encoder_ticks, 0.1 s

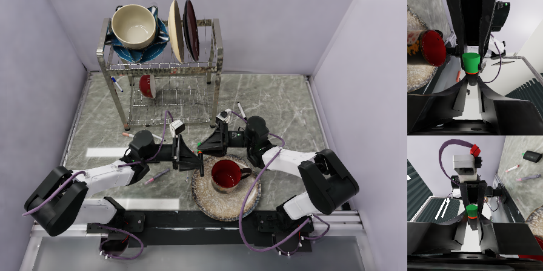R joints 30 84 32 50 -57 91, 198 0 232, 3 100 -2, -2 -2 -100, 25. L joints -38 73 23 47 52 -89, 143 6 232, 1 -100 0, 1 0 100, 26. Camera -184 8 956, 51 -2 -86, -1 -100 2
2387,3006,2412,2620,1396,3078,25,1619,2874,2315,2587,2643,1033,26

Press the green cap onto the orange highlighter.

2406,2991,2394,2617,1324,3076,0,1642,2881,2324,2585,2576,1033,0
